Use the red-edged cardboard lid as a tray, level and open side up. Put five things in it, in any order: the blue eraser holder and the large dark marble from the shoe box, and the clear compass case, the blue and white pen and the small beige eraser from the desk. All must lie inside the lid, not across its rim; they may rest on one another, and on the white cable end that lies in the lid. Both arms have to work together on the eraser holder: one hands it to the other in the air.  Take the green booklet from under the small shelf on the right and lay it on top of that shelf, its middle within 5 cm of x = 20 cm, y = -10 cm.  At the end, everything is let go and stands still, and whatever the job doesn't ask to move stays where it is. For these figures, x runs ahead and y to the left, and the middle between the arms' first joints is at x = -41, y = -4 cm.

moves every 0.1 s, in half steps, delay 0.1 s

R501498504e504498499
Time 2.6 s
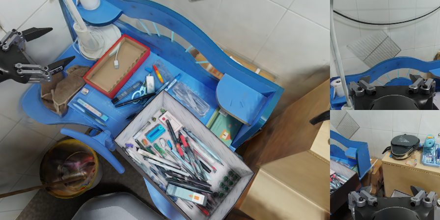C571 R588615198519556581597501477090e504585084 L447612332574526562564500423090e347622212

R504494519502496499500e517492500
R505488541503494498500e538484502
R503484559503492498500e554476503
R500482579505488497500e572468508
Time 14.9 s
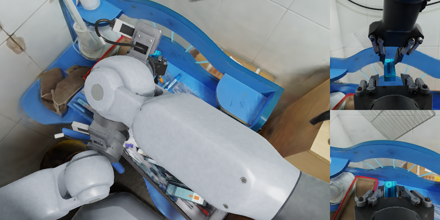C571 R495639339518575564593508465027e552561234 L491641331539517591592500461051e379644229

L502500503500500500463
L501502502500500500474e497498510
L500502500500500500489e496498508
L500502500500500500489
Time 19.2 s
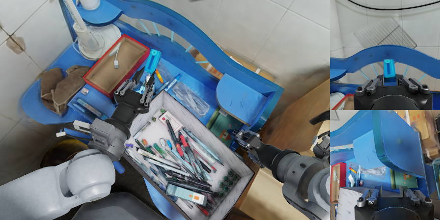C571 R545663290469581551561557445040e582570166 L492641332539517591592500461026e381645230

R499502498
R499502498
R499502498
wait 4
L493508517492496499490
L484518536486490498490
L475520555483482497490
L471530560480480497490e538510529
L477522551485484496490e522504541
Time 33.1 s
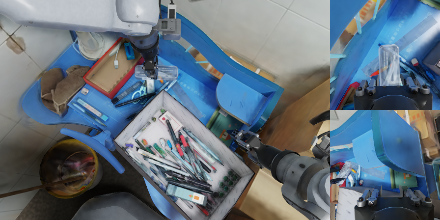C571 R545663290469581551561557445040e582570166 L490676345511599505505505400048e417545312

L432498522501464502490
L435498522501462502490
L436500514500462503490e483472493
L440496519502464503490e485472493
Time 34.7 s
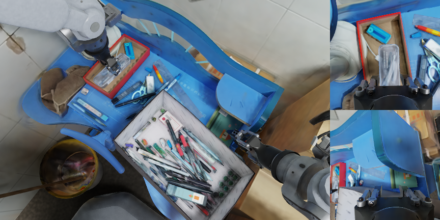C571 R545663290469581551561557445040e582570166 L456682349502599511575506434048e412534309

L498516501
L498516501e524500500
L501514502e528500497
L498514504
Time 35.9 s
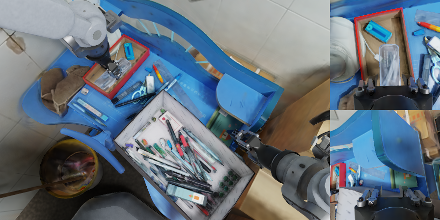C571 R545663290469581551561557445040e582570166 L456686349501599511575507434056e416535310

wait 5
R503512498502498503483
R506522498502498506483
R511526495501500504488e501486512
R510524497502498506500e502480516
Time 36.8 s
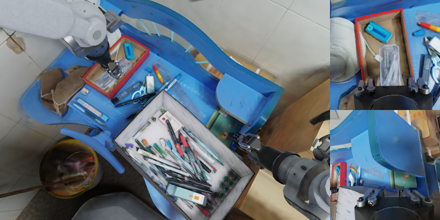C571 R545666289466579552559561446024e582571167 L456686349501599511575507434056e416535310

R510526497502498506500
R513524498501500504500
R507526495502498506500e500490517
R507528495503498508500e500486524
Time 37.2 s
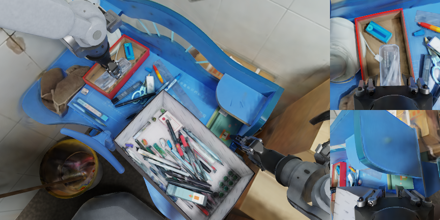C571 R546670289461575553556565449023e582569169 L456686349501599511575507434056e416535310

R513526493501498504500
R511524495501498504500
R508528497503498508500
R505528494502498506500e500488527
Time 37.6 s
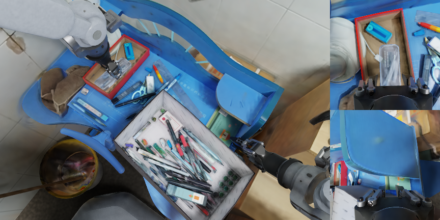C571 R548674288457572554554569451023e582568172 L456686349501599511575507434056e416535310

R507528493502498506500e499482533
R508526494503498505500
R511526492501498504500
R504526492502498506500e498498528
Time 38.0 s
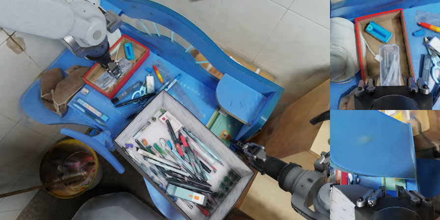C571 R548679287453569555551572453023e581568177 L456686349501599511575507434056e416535310

R504528495505498507500e497496537
R507528490
R510526493501498504500
R502528496503496508500
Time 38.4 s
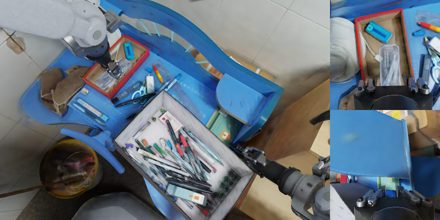C571 R549683286448565556548576456023e580569182 L456686349501599511575507434056e416535310

R504528495502496506500e491502543
R503524498e492492547
R507526500
R501522502
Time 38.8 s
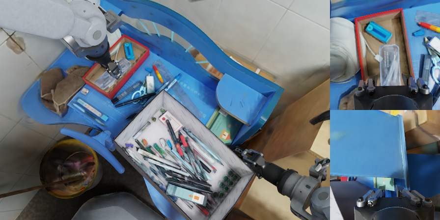C571 R549689286446563556547578458023e579571189 L456686349501599511575507434056e416535310

R492518506
R488510511e492492533
R488504514e491486536
R489502513
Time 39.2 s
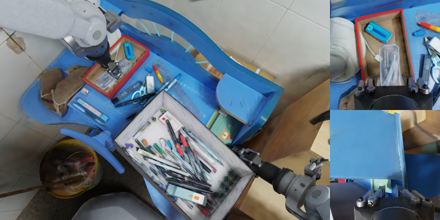C571 R547690287446563556547578458023e578571192 L456686349501599511575507434056e416535310

R489500513
R495500506500500500487
R498500501500500500487
R501490502500500500490e499486508
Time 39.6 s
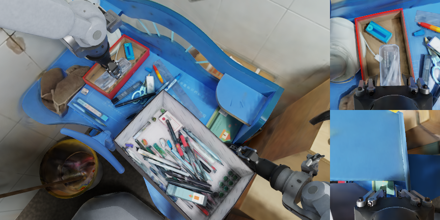C571 R546690289446563556547578458015e577569194 L456686349501599511575507434056e416535310

R501482502500500500494e499478506
R498472504500500497493
R493468505500500500494
R489462508500500500495
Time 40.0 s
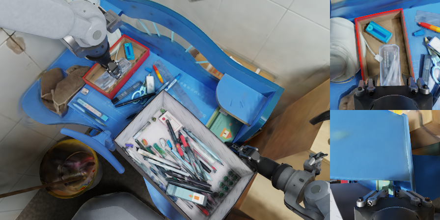C571 R545685290446563556547578458009e578565194 L456686349501599511575507434056e416535310

R488462511
R485458513497498495493
R485460513493498490495
R484462516488498479500
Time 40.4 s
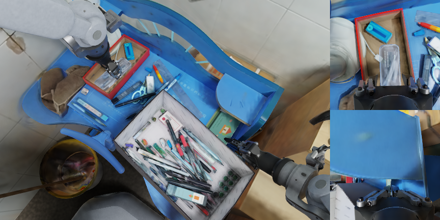C571 R543677292450569553551573454003e577557194 L456686349501599511575507434056e416535310

R483466514483496473500
R485474510491496484500e497472500
R491488504e505502487
R498502497
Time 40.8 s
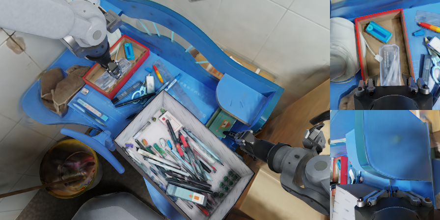C571 R542673294457576549559565451003e577550195 L456686349501599511575507434056e416535310

R496500501
hold
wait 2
R491486504492494489498
R484470509485488476498
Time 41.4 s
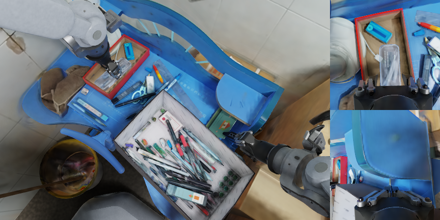C571 R541673293460581544563559450003e576548196 L456686349501599511575507434056e416535310

R478462518489484471498
R484476512489484471498e483472524
R486494508487482472498e485490528
R485500513490480473498
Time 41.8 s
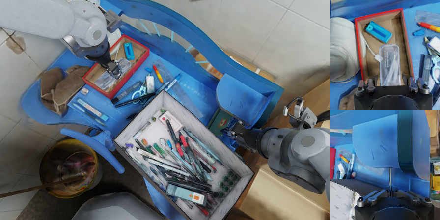C571 R539669295472590533578541453003e572542203 L456686349501599511575507434056e416535310

R485506513491476474498
R489502515491474474498
R490500520495474479498
R486498525497472485498e478504535
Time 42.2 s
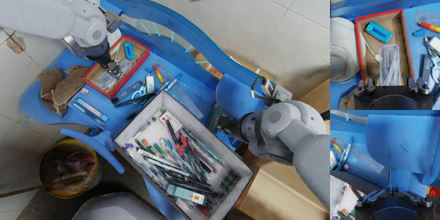C571 R536671298484596522593522470003e566540213 L456686349501599511575507434056e416535310

R490500520499480491498e487508524
R485498520501484494498
R484496519501482494498
R484496522500484497498
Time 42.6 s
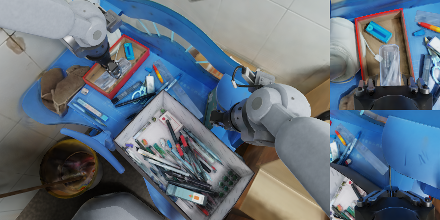C571 R533670301486597520597518482003e563540217 L456686349501599511575507434056e416535310

R482480523504484499498
R480466524509482499498
R489444515512486503498
R496434505516492508498e501446467
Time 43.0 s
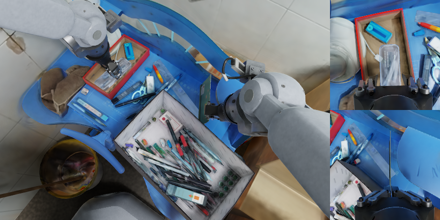C571 R529664305483596523598519494003e562537216 L456686349501599511575507434056e416535310

R514432495517500510498e505440455
R523436484513502508498
R528440480511508512498
R524438483513510515498
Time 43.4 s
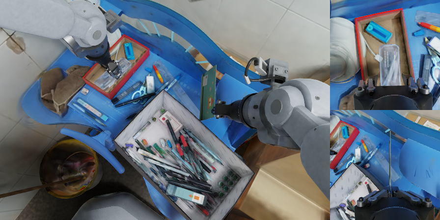C571 R532651303476591533596527495003e564528206 L456686349501599511575507434056e416535310

R524442478512514521498e515468435
R523444474510516525498e511468436
R523460471507518527498
R517474473505522531498
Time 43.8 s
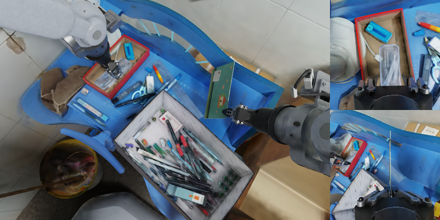C571 R536640299465583543589544488003e569525193 L456686349501599511575507434056e416535310

R511492475502522530498
R508502477502522530498e516516467
R509510481501522532498e514520475
R513516483499522530498
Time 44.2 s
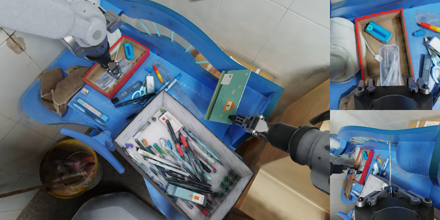C571 R537639295454573551573563476003e573529184 L456686349501599511575507434056e416535310

R518520494499524530498
R520522500501524529498
R518524504500514514498
R512528506
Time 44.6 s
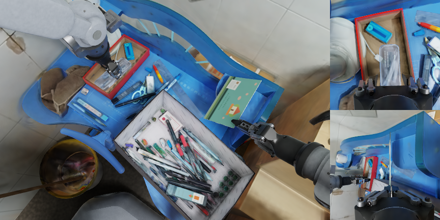C571 R540643294450564558557575466003e576536182 L456686349501599511575507434056e416535310

R510524507501500502509
R513524501
R512516499
R510516497499500498514
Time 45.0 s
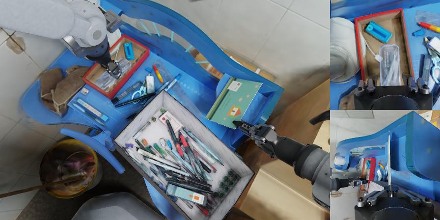C571 R542647295449563559556576467004e577539183 L456686349501599511575507434056e416535310

R511520495
R511518495e505516494
R509516496500502500494e505516494
R509514499500502500492
